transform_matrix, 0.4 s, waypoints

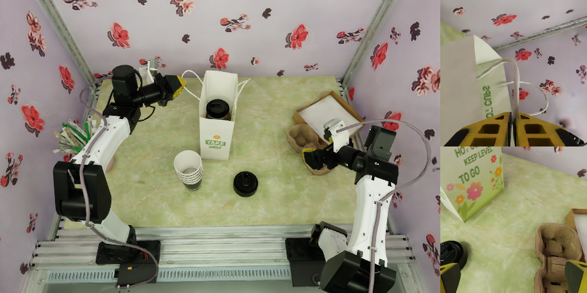R 261 -286 247, 70 48 -52, 56 -83 -1, 83. L 443 116 323, 52 -84 -15, -20 -29 93, 3. Camera -168 8 965, 51 0 -86, -2 -100 0
right matrix: 0.442 0.560 0.701 0.261 0.284 -0.828 0.483 -0.286 0.851 -0.015 -0.525 0.247; gripper: 0.083
left matrix: 0.830 -0.204 0.519 0.443 0.455 -0.291 -0.842 0.116 0.323 0.935 -0.149 0.323; gripper: 0.003

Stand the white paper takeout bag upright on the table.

right matrix: 0.443 0.560 0.700 0.261 0.283 -0.828 0.484 -0.286 0.851 -0.016 -0.525 0.247
left matrix: 0.837 -0.181 0.517 0.442 0.457 -0.290 -0.841 0.115 0.302 0.940 -0.160 0.319; gripper: 0.042
